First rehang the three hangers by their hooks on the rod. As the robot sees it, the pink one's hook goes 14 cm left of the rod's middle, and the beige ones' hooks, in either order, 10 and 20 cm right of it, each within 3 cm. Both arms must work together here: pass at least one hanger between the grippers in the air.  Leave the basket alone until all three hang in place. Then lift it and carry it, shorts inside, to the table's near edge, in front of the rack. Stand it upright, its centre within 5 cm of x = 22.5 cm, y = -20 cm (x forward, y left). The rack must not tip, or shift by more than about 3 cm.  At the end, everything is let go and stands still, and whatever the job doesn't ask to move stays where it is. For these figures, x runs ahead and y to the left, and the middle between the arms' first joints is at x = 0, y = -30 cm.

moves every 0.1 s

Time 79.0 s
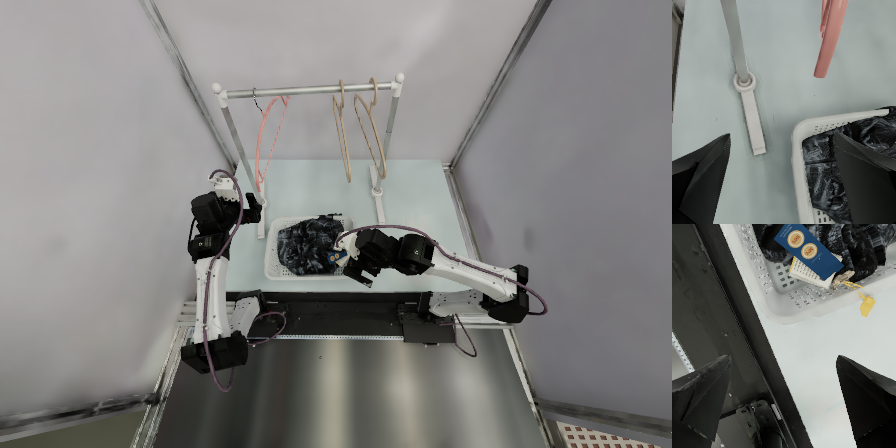C559 R518683327450581529536489593086 L425664376511539591599494490087

hold
hold
hold
hold
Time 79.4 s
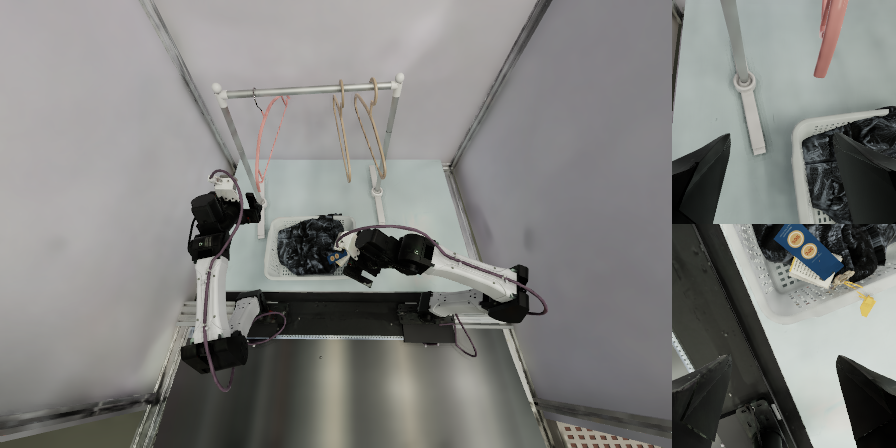C559 R518683327450581529536489593086 L425664376511539591599494490087

hold
hold
hold
hold
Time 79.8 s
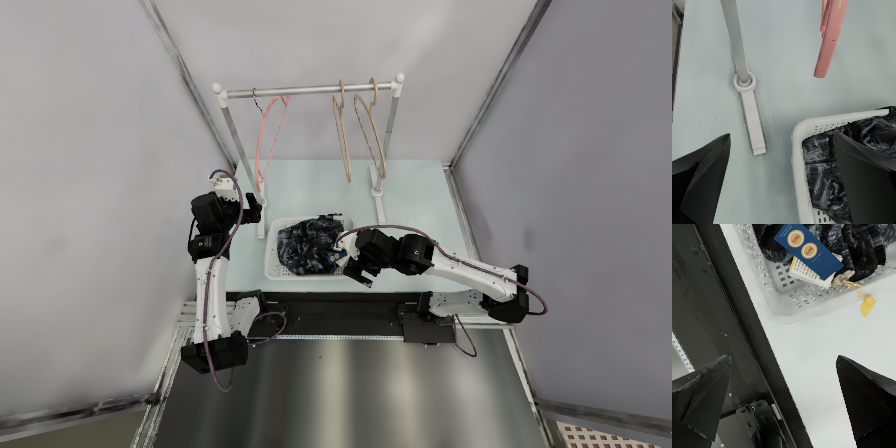C559 R518683327450581529536489593086 L425664376511539591599494490087

done
